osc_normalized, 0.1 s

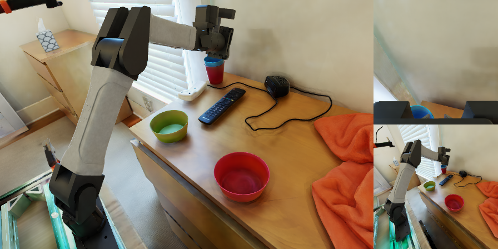R 611 279 112, 82 43 -39, 42 -90 -12, 23. Camera 100 -357 453, 34 71 -61, 83 -54 -17

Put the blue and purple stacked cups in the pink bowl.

[-0.001, 0.001, 0.002, 0.000, 0.000, 0.000, 0.38]
